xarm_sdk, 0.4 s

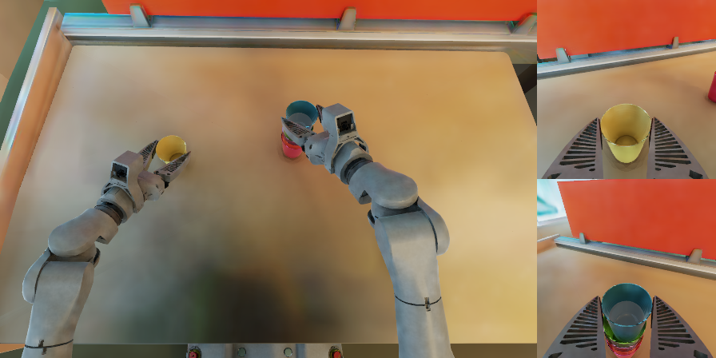R 751 -75 185, 80 33 -51, 38 -92 0, 84. L 700 261 86, 82 -27 -50, -33 -94 -2, 83. Base. Camera 352 23 803, 36 -3 -93, 0 -100 3
right.set_servo_cartesian([750.9, -74.6, 184.8, 179.8, -59.3, 22.6])
right.set_gripper_position(592)
left.set_servo_cartesian([700.3, 261.1, 85.6, -177.8, -60.0, -21.0])
left.set_gripper_position(590)
base.move(0.0, 0.0, 0.0)

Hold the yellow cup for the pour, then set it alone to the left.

right.set_servo_cartesian([750.9, -74.6, 176.7, 179.7, -59.3, 22.6])
right.set_gripper_position(494)
left.set_servo_cartesian([699.7, 261.1, 81.5, -177.9, -60.0, -21.0])
left.set_gripper_position(498)
base.move(-0.2, 0.1, 0.0)
